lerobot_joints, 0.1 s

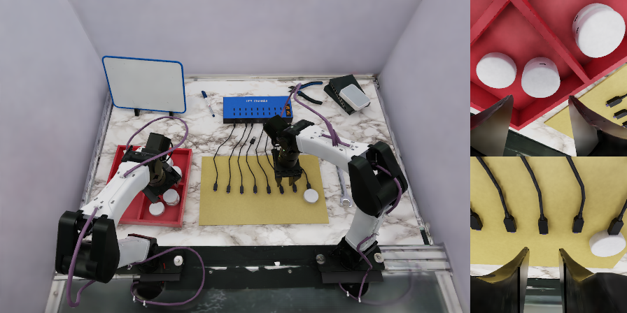R joints 33 104 72 -55 2 30, 246 -123 66, 5 0 -100, 7 -100 0, 33. L joints -12 72 44 -50 -9 -57, 211 262 78, 23 13 -96, 71 -70 7, 61. Camera -162 41 962, 49 0 -87, -1 -100 0
{"right_j1.pos": 33.1, "right_j2.pos": 103.7, "right_j3.pos": 71.7, "right_j4.pos": -54.6, "right_j5.pos": 2.0, "right_j6.pos": 29.9, "right_grip.pos": 37, "left_j1.pos": -12.0, "left_j2.pos": 72.0, "left_j3.pos": 44.2, "left_j4.pos": -50.2, "left_j5.pos": -9.5, "left_j6.pos": -56.7, "left_grip.pos": 70}

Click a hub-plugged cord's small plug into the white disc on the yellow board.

{"right_j1.pos": 33.1, "right_j2.pos": 104.2, "right_j3.pos": 71.3, "right_j4.pos": -54.0, "right_j5.pos": 1.9, "right_j6.pos": 29.5, "right_grip.pos": 37, "left_j1.pos": -12.0, "left_j2.pos": 72.0, "left_j3.pos": 44.2, "left_j4.pos": -50.1, "left_j5.pos": -9.4, "left_j6.pos": -56.6, "left_grip.pos": 71}
